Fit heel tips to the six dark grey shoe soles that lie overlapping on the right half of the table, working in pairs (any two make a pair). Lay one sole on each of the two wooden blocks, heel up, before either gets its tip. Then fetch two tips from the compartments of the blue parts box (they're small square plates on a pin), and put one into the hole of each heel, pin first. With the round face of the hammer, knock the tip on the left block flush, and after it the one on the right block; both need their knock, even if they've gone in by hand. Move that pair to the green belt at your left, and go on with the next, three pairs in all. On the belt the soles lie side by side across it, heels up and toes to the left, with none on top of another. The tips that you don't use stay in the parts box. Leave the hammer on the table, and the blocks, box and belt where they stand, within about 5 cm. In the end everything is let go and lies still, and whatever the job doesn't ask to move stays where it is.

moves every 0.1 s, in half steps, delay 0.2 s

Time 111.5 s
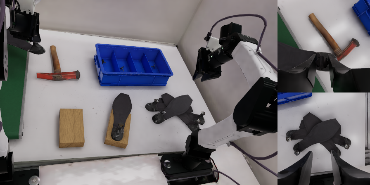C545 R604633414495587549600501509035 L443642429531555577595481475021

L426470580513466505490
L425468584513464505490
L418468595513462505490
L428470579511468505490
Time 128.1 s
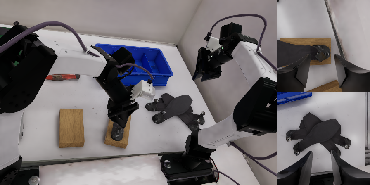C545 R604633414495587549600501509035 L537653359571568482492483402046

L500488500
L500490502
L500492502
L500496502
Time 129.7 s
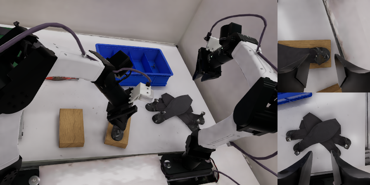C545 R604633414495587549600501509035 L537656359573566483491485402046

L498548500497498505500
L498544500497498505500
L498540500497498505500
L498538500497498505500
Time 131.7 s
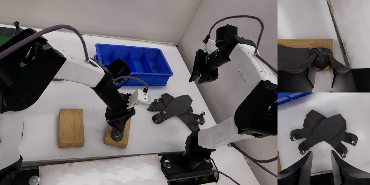C545 R599636409497588547600505497036 L537662359572568482492482402021

R483508485508546508500 L491372504
R492508490507538506500 L489398501
R489510487507540506500 L464420511499494498490
R486510484509544506500 L442438524498486500490
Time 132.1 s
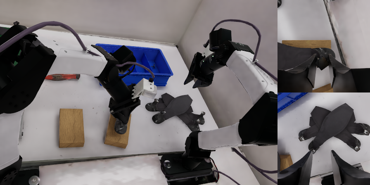C545 R595637406502587549597511477036 L538647360572567484493484402021

R486510484507538506500 L441446528498486500490
R484510481509544506500 L436446541503474497490
R487512480511552507500 L437450546506466493490
R485516478511552507500 L425460551506460493490
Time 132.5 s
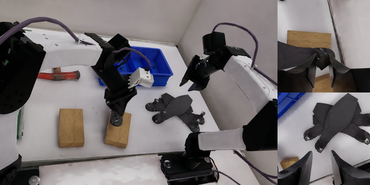C545 R591639403505586550592515465036 L531644364572569488501481402021

R489516479511552507500 L415472557505456495490
R500514485509552504500 L421480560505458497490
R504516485507550504500 L424484561505460497490
R506518483508548502500 L424484563505462497490
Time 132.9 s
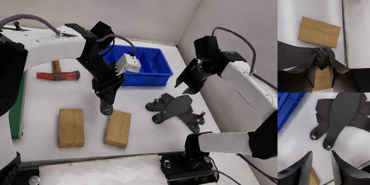C545 R586641400511584553582522447036 L518641373573568505524481405021

R509518482508546502500 L424482561507462496490
R505524479508544500500 L422480563509462496490
R504530478507542498500 L421480560509462496490
R502536476507540498500 L423478561509462498490
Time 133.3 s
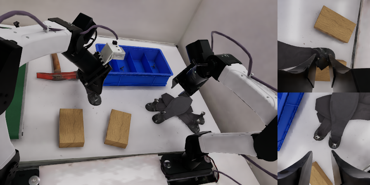C545 R584642399515583553572527436036 L507642380571569516540481410021

R506556477505532495500 L422478563509462498490
R511576480504526493500 L422480563509462498490
R510588484502518490500 L422480563509462498490
R509558498506514493500 L419480566509462498490
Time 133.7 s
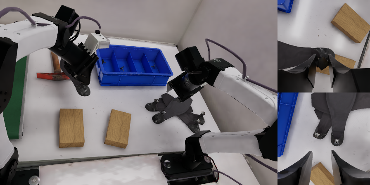C545 R581652393521584550563527428036 L494641389565569531558481421021

R506526510509510496500 L418482570509460498490
R509504515509508496500 L420482570508462500490
R512500511508506494500 L417482576508460500490
R515502506506506491500 L416478578510460501490
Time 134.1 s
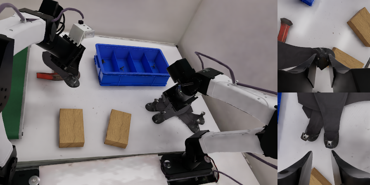C545 R580657393521584550561529426036 L483642396558569543572481433021

R518504503504506491500 L416476578512460501490
R516504500502504490500 L414474579512460501490
R511504499501502494500 L414474579512460501490
R506502500 L412474579510460501490
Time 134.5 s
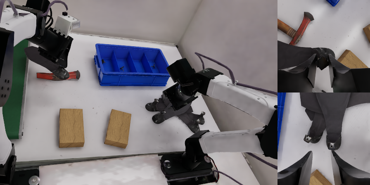C545 R582657394525582552560529425036 L471642405549570553583481448021

R503502497 L410474578512458503490
L408474578510458502490
L408474576512458503490
L406474577512458503490
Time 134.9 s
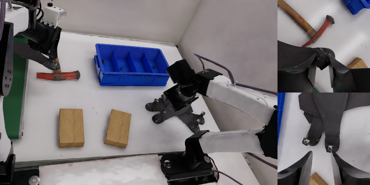C545 R582658394526581552560529425036 L462643412539570560591481462021

L402474576512458503490
L404472577512458503490
L402472576512458503490
L401472574511456505490
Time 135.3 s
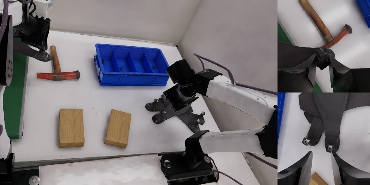C545 R582658394526581552560529425036 L448643422525570566597482482021

L401472572511456505490
L399474571511452505490
L397474571511446505490
L416474555511456505490
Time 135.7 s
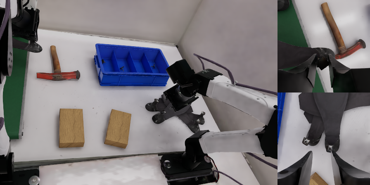C545 R582658394526581552560529425036 L439643430513571569598483499021

L416488553511460505490
L417498549511466505490
L426496547511472505490
L439506538511480505490
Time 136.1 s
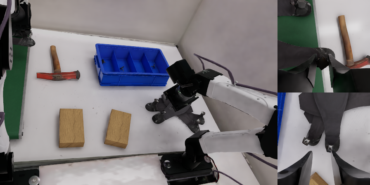C545 R582657394526581552560529426036 L430646436501571570597483516021

L454506527513486505490
L460504527515490506490
L465510522513492505490
L464516518509494504490
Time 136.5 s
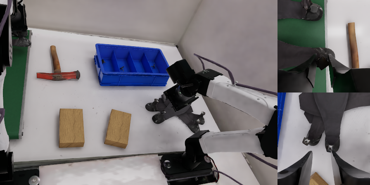C545 R582657394526581552560529426036 L426650439496570571596483522021

L467516514509494506490
L467512514509494506490
L468508512509494506490
L467506514509496506490
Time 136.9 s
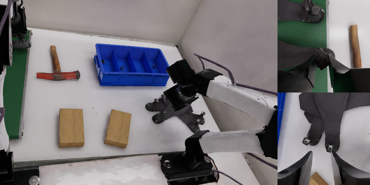C545 R582657394526581552560529426036 L425654440495570571596483523021

L468508512509496504490
L468504510507496504490
L471500509507494504490
L471494509507496506490
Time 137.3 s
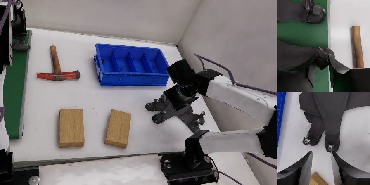C545 R582657394526581552560529426036 L424657441495570571596483523021

L473490510507496506490
L473490508507496506490
L473490508507496504490
L477492509507496504490
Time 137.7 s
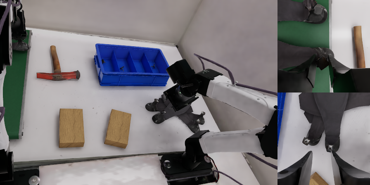C545 R582657394526581552560529426036 L424657441495570572596483523021

L482494506505498503490
L493498504
hold
L502504499
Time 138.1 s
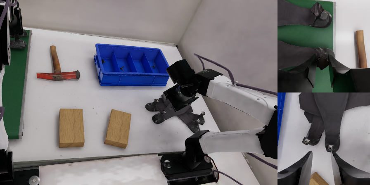C545 R582658394526581552560529426036 L421655442492567574596484525021

L502504499
L502502499
hold
hold
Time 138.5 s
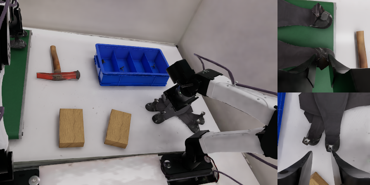C545 R582658394526581552560529426036 L421656442492567574596484525021

R498520493501500496500 L499512504498492500490
R493536488 L496522509498486500490
R495538486 L495522511498484500490
R501538496497504489500 L494522509500486498490
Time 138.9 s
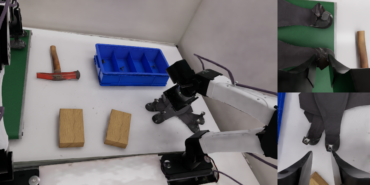C545 R581659392525582552562528426036 L420657442490567573595485526021

R502532507496506484500 L500512508502490499490
R502532509492504482500 L504510507504494499490
R503526511494504484500 L507510504
R502516515497504487500 L510508502
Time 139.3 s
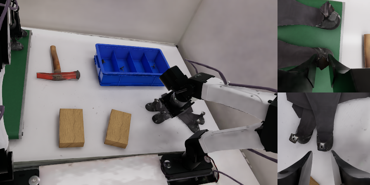C545 R581666389530584546564518425036 L418660442486567573594486530021

R502510517501504488500 L511510499
R501508519501502488500 L511512499497496495490
R498506522501502488500 L511512497497496495490
R498504522501502490500 L511512497497498495490
